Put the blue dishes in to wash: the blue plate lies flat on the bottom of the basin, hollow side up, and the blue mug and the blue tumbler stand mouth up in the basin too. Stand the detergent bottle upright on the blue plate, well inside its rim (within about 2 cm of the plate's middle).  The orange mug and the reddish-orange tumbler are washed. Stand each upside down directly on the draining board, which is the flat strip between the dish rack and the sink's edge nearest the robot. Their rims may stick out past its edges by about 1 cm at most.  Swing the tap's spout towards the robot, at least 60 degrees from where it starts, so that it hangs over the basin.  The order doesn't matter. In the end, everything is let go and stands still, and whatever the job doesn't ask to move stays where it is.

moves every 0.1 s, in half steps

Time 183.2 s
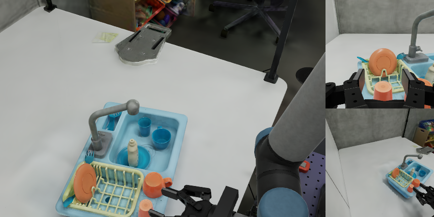C547 R497671343413517545546500589049

done
